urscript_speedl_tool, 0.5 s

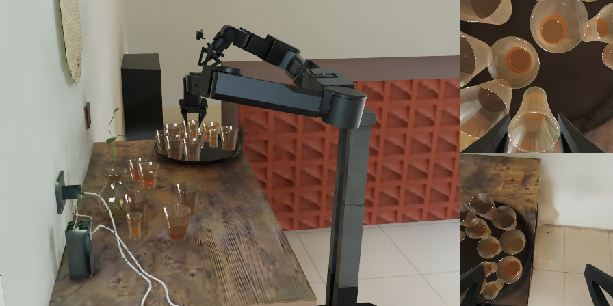R -111 428 2229, -62 77 -15, -23 0 97, 98. L -140 603 1980, -4 98 19, 98 1 17, 45. Camera 737, 0 34 94, 100 0 0

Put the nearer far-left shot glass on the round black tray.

speedl(in_tool([0.000, 0.000, 0.000, 0.00, 0.00, 0.00]), a=5) # right
rq_move(1) # right
speedl(in_tool([-0.011, 0.001, 0.057, -0.02, 0.00, 0.01]), a=5) # left
rq_move(168) # left
